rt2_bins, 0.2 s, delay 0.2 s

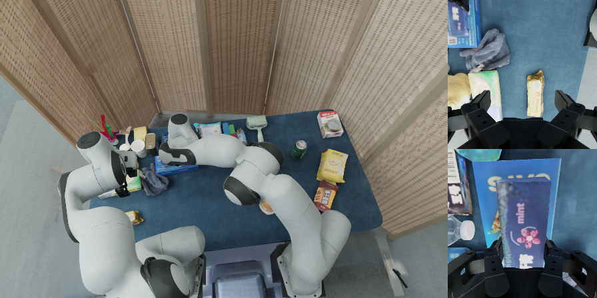R 485 299 64, -5 20 -98, -99 -14 2, 47. L 265 439 289, 0 0 -100, -99 -17 0, 85. Camera -147 45 1253, 50 1 -87, -3 -100 -3

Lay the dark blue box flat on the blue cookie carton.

0 128 128 125 128 128 128 235 128 128 128 128 128 128 0
